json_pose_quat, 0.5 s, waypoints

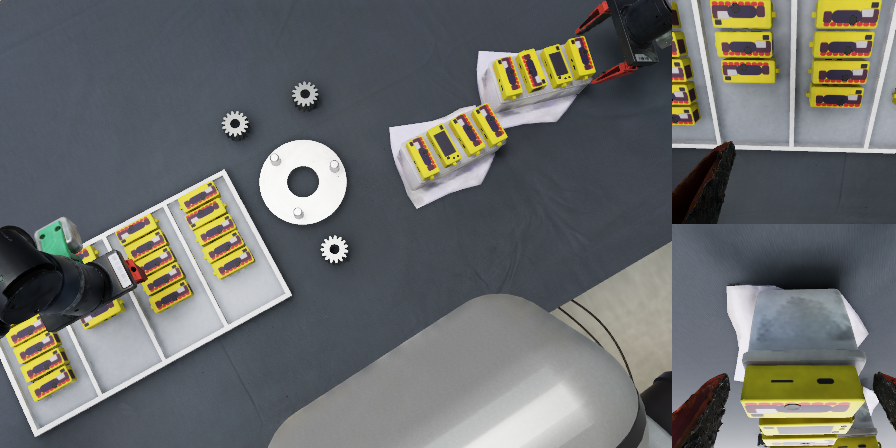R 348 -533 85, 14 39 -91, -94 35 0, 73. L 408 227 158, -1 0 -100, -6 -100 0, 87. Camera 217 8 919, 15 -10 -98, -55 -84 0
{"right": {"position": [0.348, -0.533, 0.085], "rotation": [0.173, -0.555, 0.804, 0.121], "gripper": 0.073}, "left": {"position": [0.408, 0.227, 0.158], "rotation": [0.001, -1.000, 0.031, 0.003], "gripper": 0.087}}

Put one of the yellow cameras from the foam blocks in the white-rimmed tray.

{"right": {"position": [0.348, -0.533, 0.082], "rotation": [0.172, -0.555, 0.805, 0.119], "gripper": 0.047}, "left": {"rotation": [0.002, -1.000, 0.031, 0.003]}}
